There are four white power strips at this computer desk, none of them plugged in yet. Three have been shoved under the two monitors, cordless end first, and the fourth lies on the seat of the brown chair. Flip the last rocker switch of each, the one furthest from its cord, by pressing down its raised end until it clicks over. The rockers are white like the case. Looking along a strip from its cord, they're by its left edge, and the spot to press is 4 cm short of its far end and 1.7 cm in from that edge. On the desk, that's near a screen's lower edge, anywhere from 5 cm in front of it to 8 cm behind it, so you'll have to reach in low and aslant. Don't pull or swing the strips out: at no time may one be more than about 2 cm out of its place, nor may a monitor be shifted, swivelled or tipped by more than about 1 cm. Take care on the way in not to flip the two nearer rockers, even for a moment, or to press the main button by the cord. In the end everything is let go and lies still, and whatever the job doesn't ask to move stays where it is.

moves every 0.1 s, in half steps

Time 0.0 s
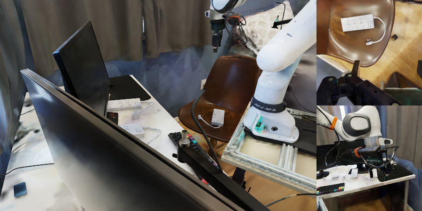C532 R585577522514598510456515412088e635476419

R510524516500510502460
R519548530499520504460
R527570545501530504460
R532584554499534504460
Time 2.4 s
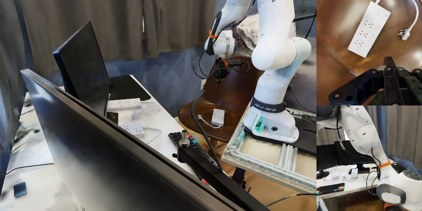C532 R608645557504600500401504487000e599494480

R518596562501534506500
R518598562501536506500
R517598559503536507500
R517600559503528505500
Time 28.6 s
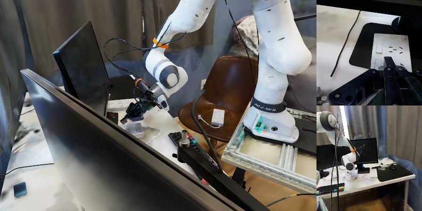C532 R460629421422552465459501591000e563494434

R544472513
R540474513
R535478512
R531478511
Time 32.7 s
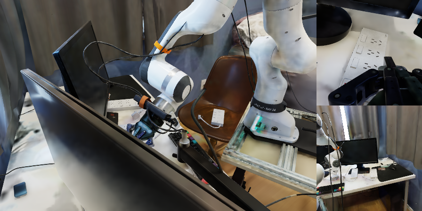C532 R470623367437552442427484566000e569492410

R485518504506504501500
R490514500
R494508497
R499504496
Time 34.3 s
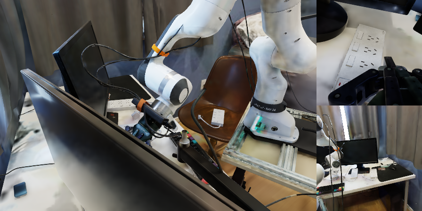C532 R468626367436553445428482567000e568494409

R504496499
R494506473
R486518447
R483522442
R473536431
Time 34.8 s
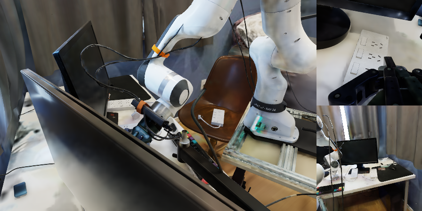C532 R468625361435552444428483567000e567495408

R464550423
R464550433
R459556428
R453558425
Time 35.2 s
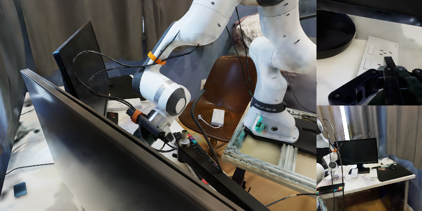C532 R464628352436552444428483567000e564499404

R456552436
R449554431
R443556428
R449550443
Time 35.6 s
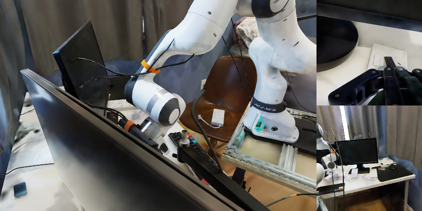C532 R459632343436552444428483567000e560506399

R450550447
R453548452
R458542461
R463538464
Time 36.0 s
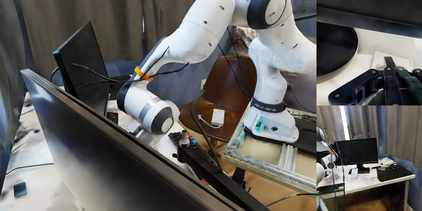C532 R453635337436552444428482567000e557512396

R472540473e490550462
R479544478e492548462
R486550486
R489554490
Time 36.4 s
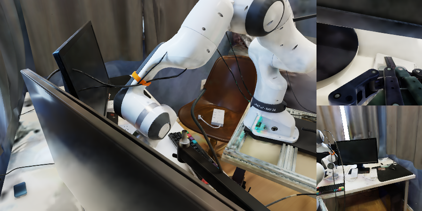C532 R451638335436553444428483567000e556515394

R493554495
R492552497
R493544495
R493540495
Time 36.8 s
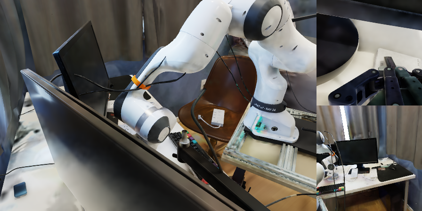C532 R451641336436553445428483567000e555517393

R495540495
R495540495
R495512495
R497486495
R514478512
R534472528
R559468546
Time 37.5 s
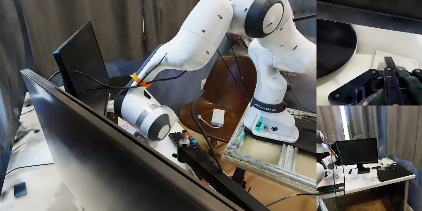C532 R452639337435553445428483568000e556515394

R577466559
R574466555
R578460555
R580456556e556426519
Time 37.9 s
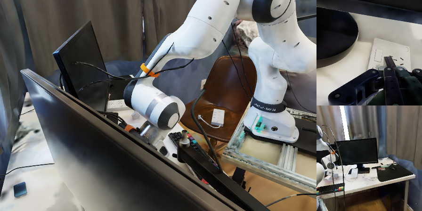C532 R460635345436555446428483568000e561506397

R573458550497496504500e554434517
R575452551497496504540
R571450546497494504540
R568452542497494504540
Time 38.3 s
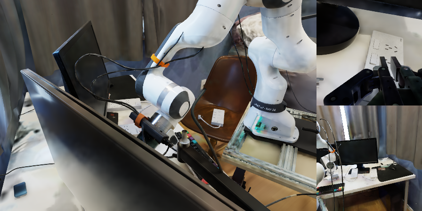C532 R469630353436555447429483568018e567498401

R552462529497494504540
R559452536497494504540
R570440544497494504540
R557448536497494504540
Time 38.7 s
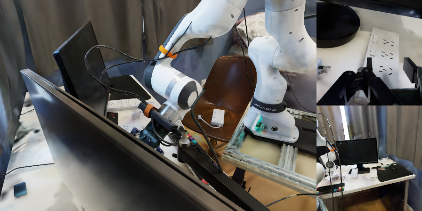C532 R476624359436555447429483568058e572492405

R543458523497494504535
R527474508495494503525
R516488501497494504515
R511496498498494502505
